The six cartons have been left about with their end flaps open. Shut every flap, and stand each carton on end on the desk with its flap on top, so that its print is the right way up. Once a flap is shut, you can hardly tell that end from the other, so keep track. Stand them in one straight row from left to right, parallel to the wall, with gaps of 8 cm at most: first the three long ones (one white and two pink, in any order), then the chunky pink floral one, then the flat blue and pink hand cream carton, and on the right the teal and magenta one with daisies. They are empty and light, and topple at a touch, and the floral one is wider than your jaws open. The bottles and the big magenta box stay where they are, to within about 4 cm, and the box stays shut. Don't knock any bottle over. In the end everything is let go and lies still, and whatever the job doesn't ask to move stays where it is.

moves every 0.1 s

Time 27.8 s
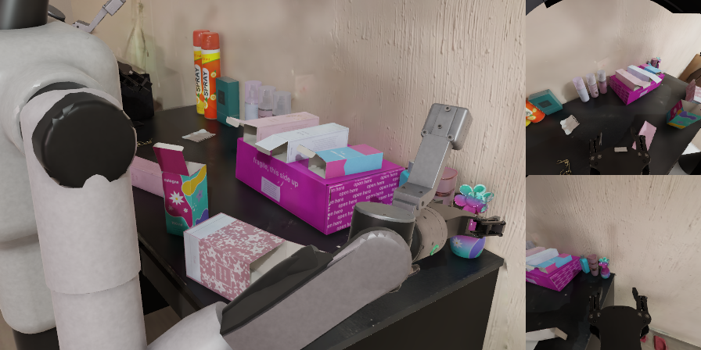C524 R569587414562528573576501435071e462612356 L430586575581558507508500400071e341568499

L504505486500503499500
L507509472500506499500
L508512465499507499500
L509511465499507499500e487494484
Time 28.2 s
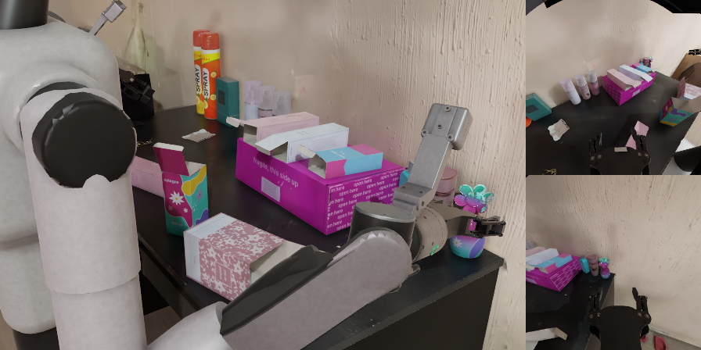C524 R569587414562528573576501435071e462612356 L433589565583557500501500400071e339570495

L509512465500507499500e486490485
L506515466500506500500
L507513465499506499500
L508511464499507499500
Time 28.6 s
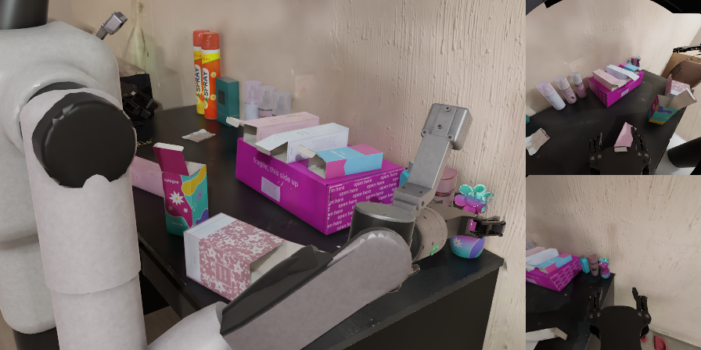C524 R569587414562528573576501435071e462612356 L436594551583555493491500400071e335568489

L508511465499507499500e490491488
L508511465500507499500e490487489
L506514464500507500500
L507512464499506499500
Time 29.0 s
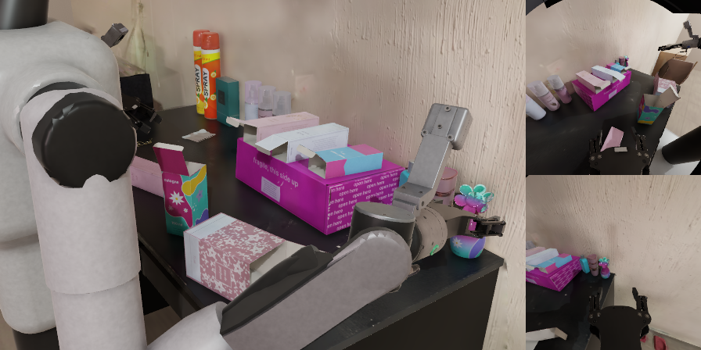C524 R569587414562528573576501435071e462612356 L440598537583554485482500402071e332566485

L508512465499506499500
L508511465499507499500e494491493
L508510465499507499500e494488495
L507512464499507500500
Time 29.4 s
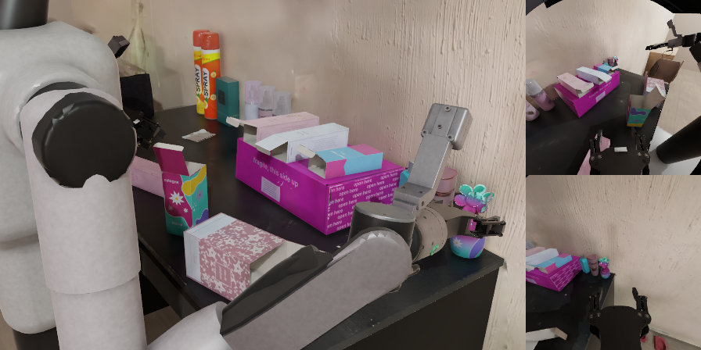C524 R569587414562528573576501435071e462612356 L443602523582552477473500404071e330564481

L507511464499507499500
L507510468499506499500
L504507479500504499500
L504505482500503499500e497492499
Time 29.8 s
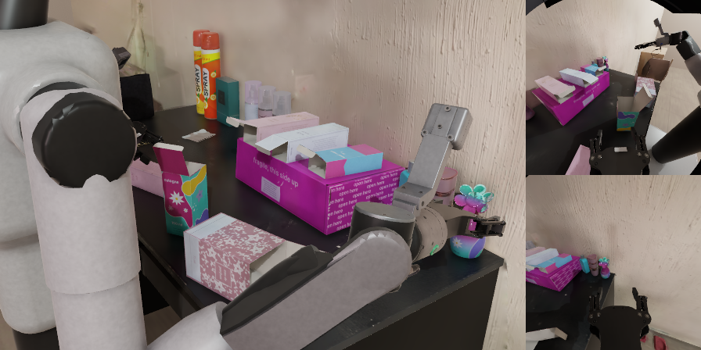C524 R569587414562528573576501435071e462612356 L445605513581551471466500406071e330564479

L504505483500503499500e497491500
L503505482499504500500
L502504486
L502503489500502500500
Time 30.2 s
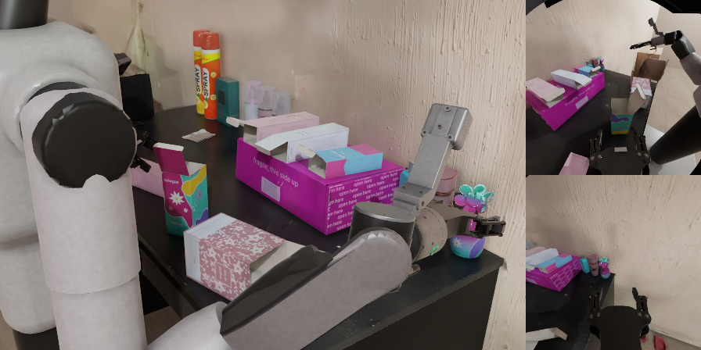C524 R569587414562528573576501435071e462612356 L447607507580551467462500407071e329562479

L502503491
L502502493
L501502492500502499500
L501502493
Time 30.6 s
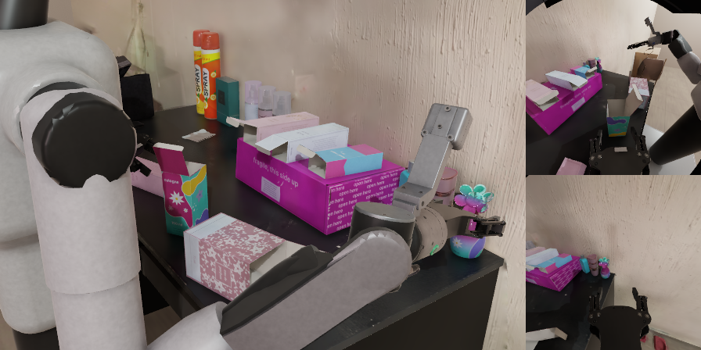C524 R569587414562528573576501435071e462612356 L447608504579550466460500408071e329562479

L501502493
L501501495
L500501497
hold
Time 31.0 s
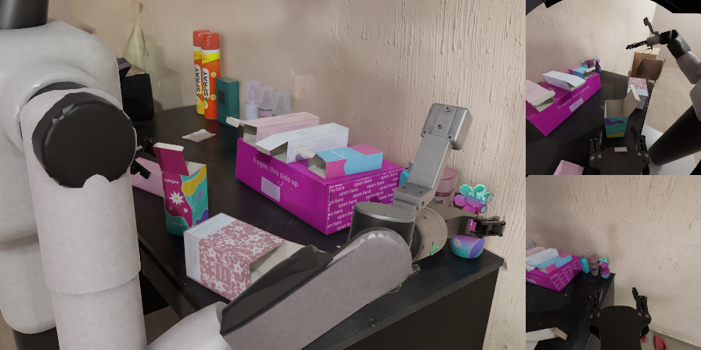C524 R569587414562528573576501435071e462612356 L447608502579550466460500408071e329562479

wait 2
L509506496
L517511493
L513507493
L511506493
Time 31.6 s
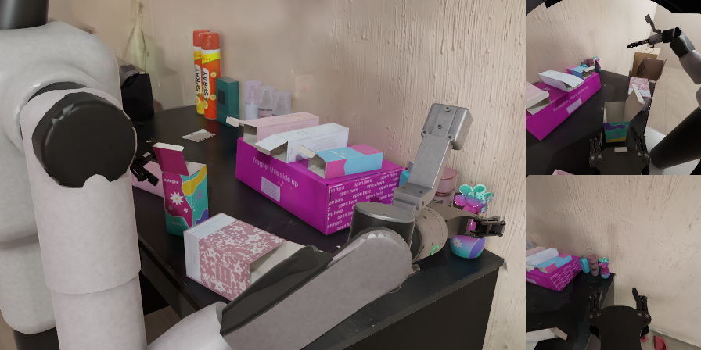C524 R569587414562528573576501435071e462612356 L452611500580550466460500408071e330562482

L512507494
L512507493
L510506495
L508504497
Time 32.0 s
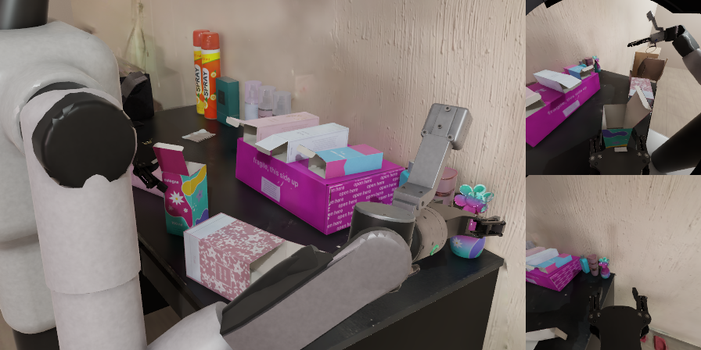C524 R569587414562528573576501435071e462612356 L456614498580550466460500408071e332563486

L506504498
L505504498
L503503499
L504502499
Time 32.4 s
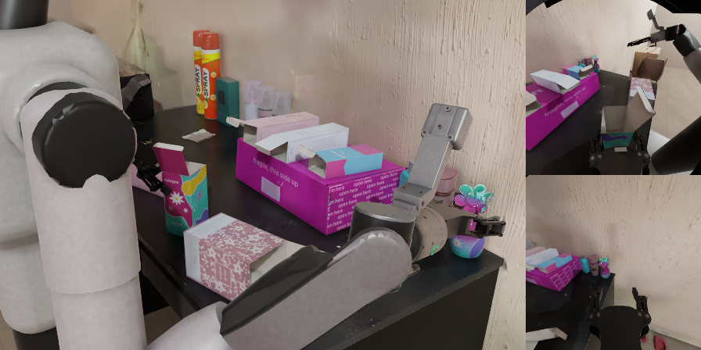C524 R569587414562528573576501435071e462612356 L458615497580550465460500408071e333564487

L505503499
L504503499
L502502500499501500485
L501501501499500500485
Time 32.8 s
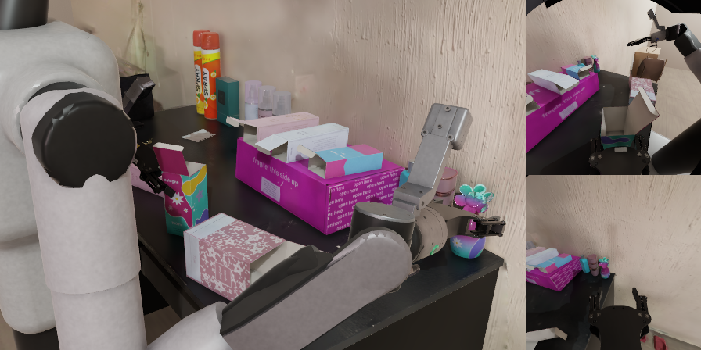C524 R569587414562528573576501435071e462612356 L460616497579550465460500408065e334564489

L501500501500500500491
L500500500500500500493
L500500500500500500493
L500500500500500500493
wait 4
R500500500500500500492 L509489497500502500490
R500500500500500500492 L518477494500503499490
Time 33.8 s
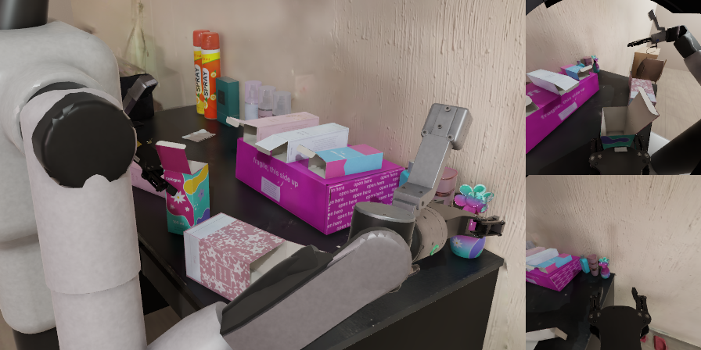C524 R569587414562528573576501435066e462612356 L462614496579550464459499409064e335564491

R500500500500500500484 L520474493501504498490
R500500500500500500484 L525486491501505497490
R500500500500500500484 L531495487500505497490
R500500500500500500484 L533499485500506498490
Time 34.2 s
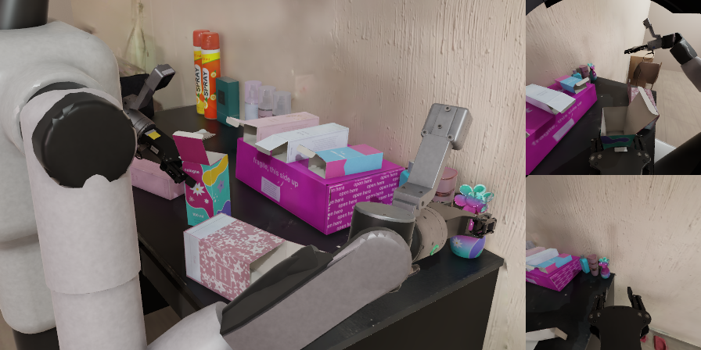C524 R569587414562528573576501435044e462612356 L473609492578547459453500412063e342563502

R500500500500500500484 L523499490500505499490
R500500500500500500484 L522499489500505499490
R500500500500500500484 L528499485500505498490
R500500500500500500484 L532499482501506498490
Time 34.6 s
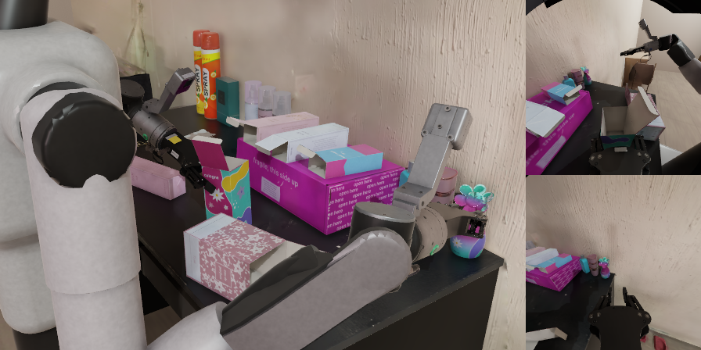C524 R569587414562528573576501435022e462612356 L483609486575546453447500415063e352563513

R500500500500500500485 L524497489501504498490
R500500500500500500488 L526494486499504498490
R500500500500500500491 L528498483500505499490
R500500500500500500494 L533495479499506498490
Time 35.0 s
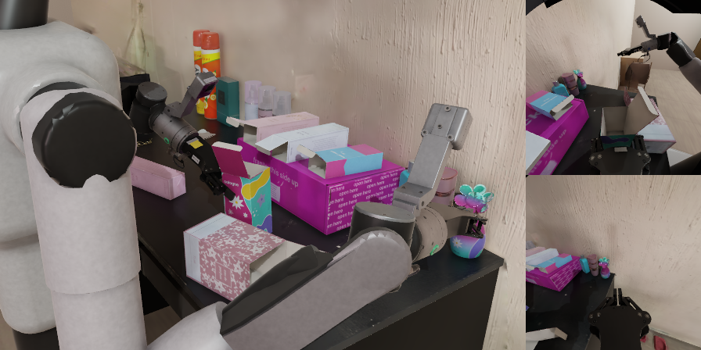C524 R569587414562528573576501435001e462612356 L493610479572546448441501419063e363576513

L524495485499504498490
L524496485499504499490
Re500499495 L527499482500505500490
Re500499494 L532496478500505499490
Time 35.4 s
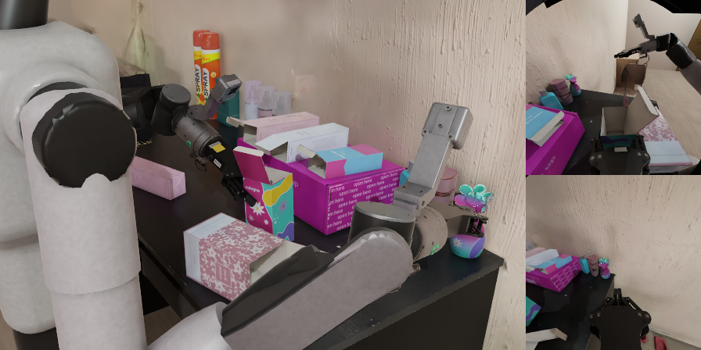C524 R570587414562528573576501435000e462612355 L503609472569545444436501423063e375586513

L523496485500504499490
L522497484500504500490
L527500482500504500490
L531497477499506500490
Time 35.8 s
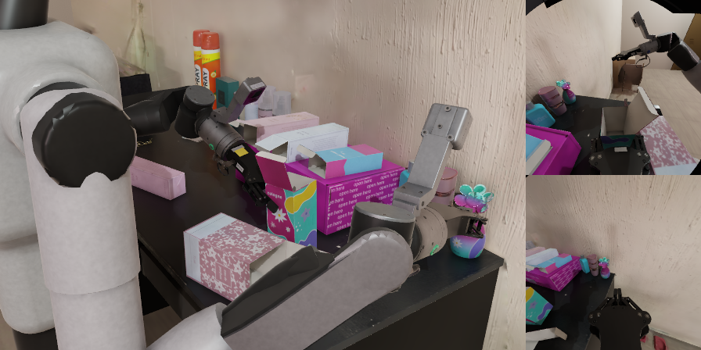C524 R569587414562528573576501435000e462612355 L513609465565546439432501427063e388591511

L522498485500504500490
L522497485501504500490
L526500481500505501490
L531498477500505500490
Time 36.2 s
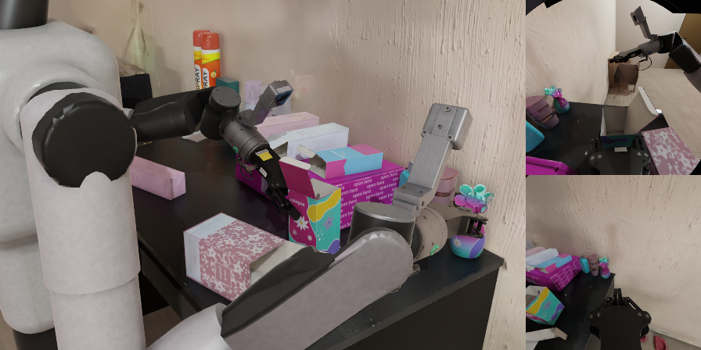C524 R569587414562528573576501435000e462612354 L523609458561547436427501431063e402593510

L522498485500503500490
R489504497499496500500 L520498483500504500490
R478509495498491501500 L525500480501505501490
R475511491497490501500 L527499476501506501490
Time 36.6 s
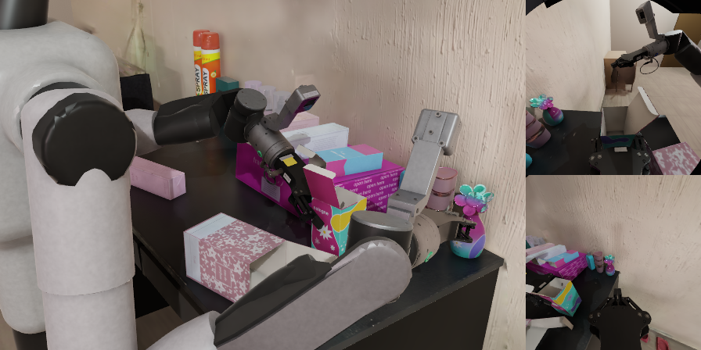C524 R564589414555530578582501442000e460611350 L532610451556548433423501436063e414593507

R483508492497493500500 L520498483500504501490
R486506494498495500500 L516499485500503501490
R485505497498495501500 L515500486501503500490
R487505497498495501500 L513499485501503500490
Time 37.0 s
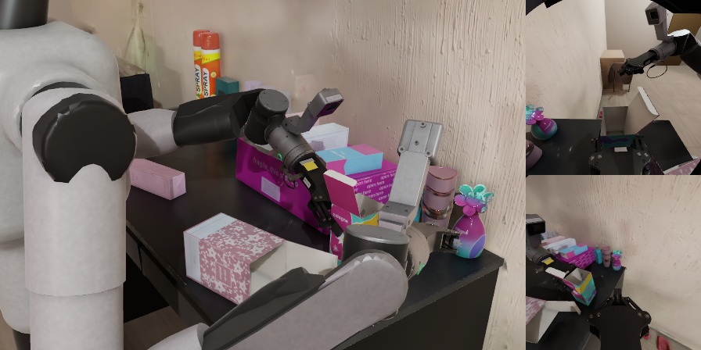C524 R557592412548533581586500449000e457610345 L539610445553549431420501440063e424591504

R489504497499495500500 L511499489500502501490
R492503497499497500500e496494485 L509499491500502501490
R494504497499498501500e497494485 L507500493
R494504498 L506500494500501500490
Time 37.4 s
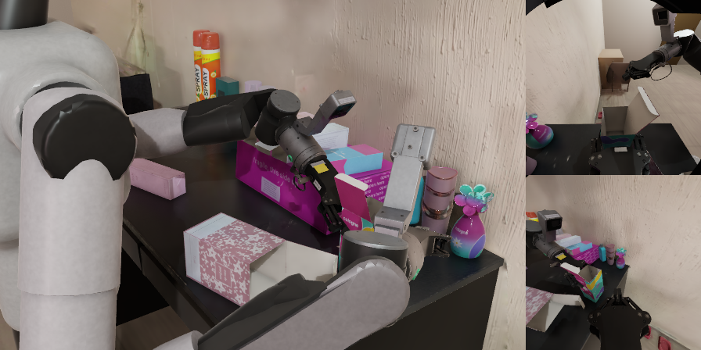C524 R554593411544534583588500453000e456608340 L542610441551550430419500441063e429590502

R495502499499498500500 L505500495
R495501499499497499500 L505499495500502500490
R496501498 L504499494
R496502498500498500500 L505499495
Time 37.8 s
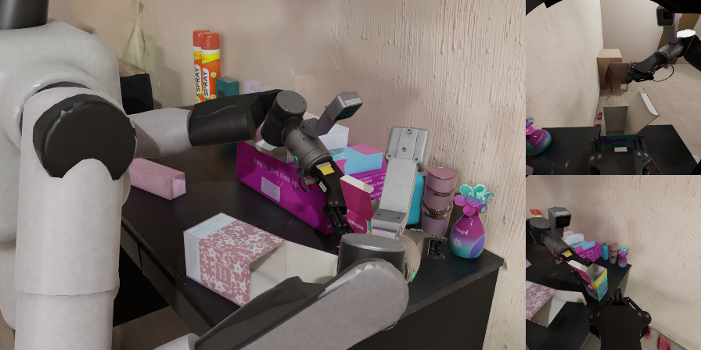C524 R552594411542534584590499456000e455607339 L544610439549550429418500443063e431589500

R497501499e499495490 L503500497
Re500496491
R500502499
hold
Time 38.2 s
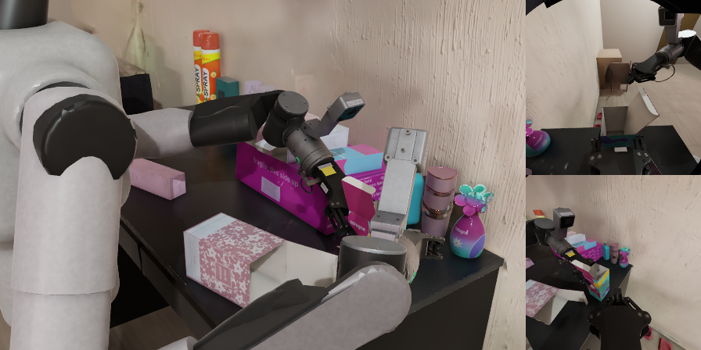C524 R551594411541534585590499457000e454606336 L544610439549550429418500443063e432589500

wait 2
R486504503498495501500 L503506497500501500490
R471508506497490502500 L505513495
R469508507497489502500 L504515494500502500490
R470508510497489501500e495487478 L502511496
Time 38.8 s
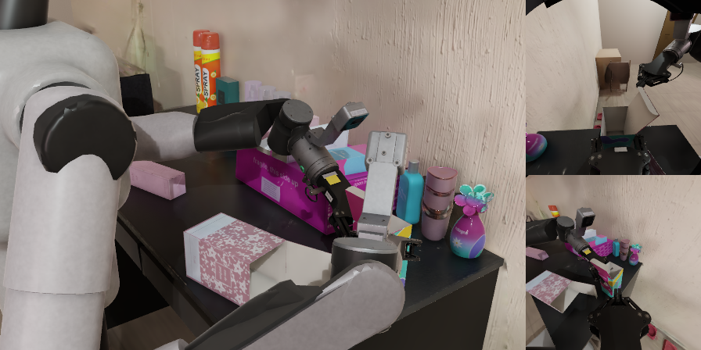C524 R542596414529538588595500468000e453604332 L546614437548550428417501444063e433589498

R467507514497488501500e497485476 L500508499
R466509514496488501500 L499506499
R485506519498493501500 L499504499
R503505524 L499502499
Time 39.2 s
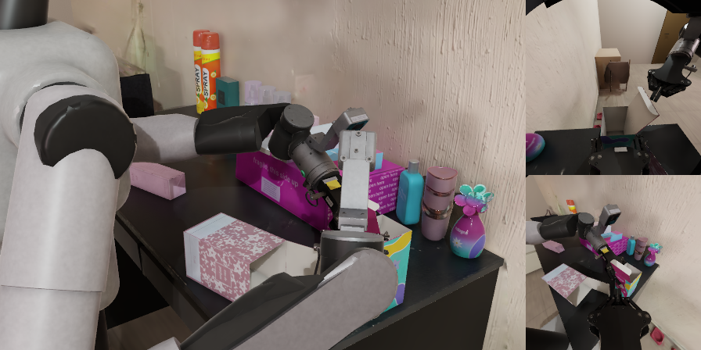C524 R533599420518541589598501480000e455600327 L546615437548550428417500445063e433590498

R514497524e528501502
R517490521e532500503
R521489518
R524489517
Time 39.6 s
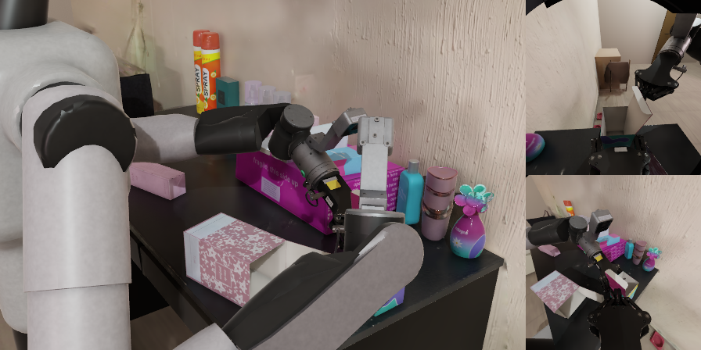C524 R540597428517542589598501480000e466601329 L546616437548550428417500445063e433590498

R525495516
R524501516
R522509514
R519514513
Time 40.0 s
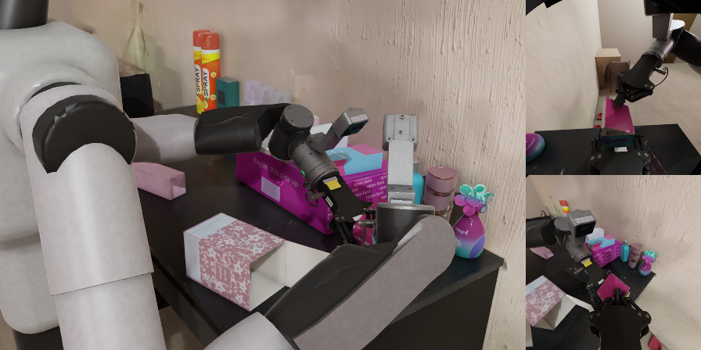C524 R549600434518541589598501480000e475602333 L546616437548550428417500445063e433590498

R513519509 Le501496504
R509520506 Le501496504
R504512503 L500501502
R502506501
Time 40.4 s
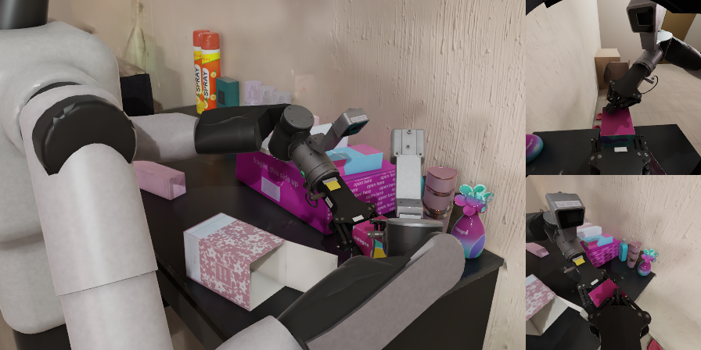C524 R552604436518540590598500481000e476602335 L546616436548549427416500445063e433589498

R500495497 L501500502500500500514
R500485494 L501500501500500500508
R498482487 L497496507500499500506
R497484483 L493491510
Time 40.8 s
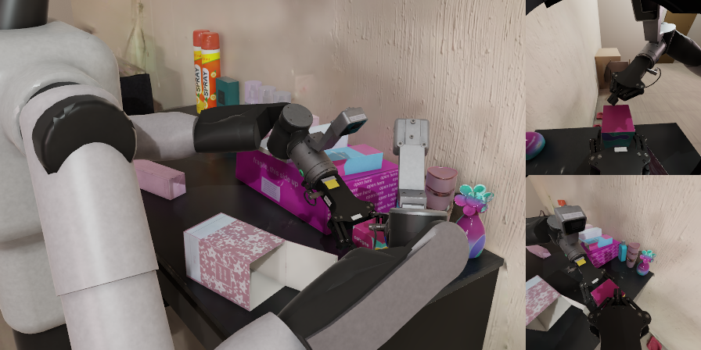C524 R552600433518541590598501480000e477601333 L545615439548550428417500445070e433589500

R497491483 L492491512
R497495488 L494493507
R498497495 L495494505
R499498499 L495493505
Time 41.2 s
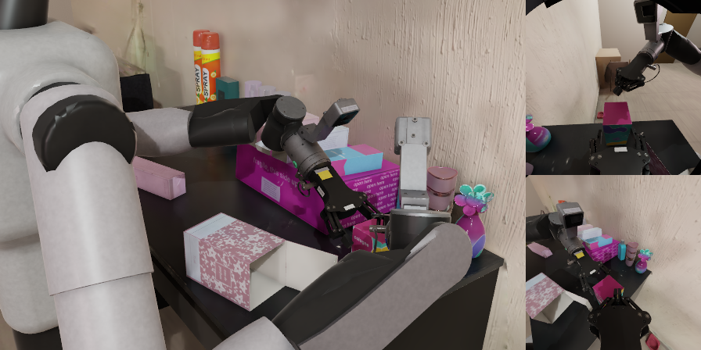C524 R551598429518541589598501480000e475600331 L543613442548550428417500444070e430588502

L496494506
L497495504
L497495503
L497494503
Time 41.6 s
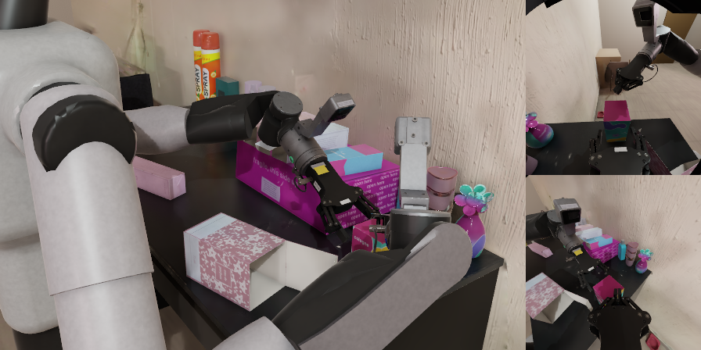C524 R551598429518541589598501480000e475600331 L541611444548550428417500444070e429588504

L497494504
L497495503
L499496501
L500497499
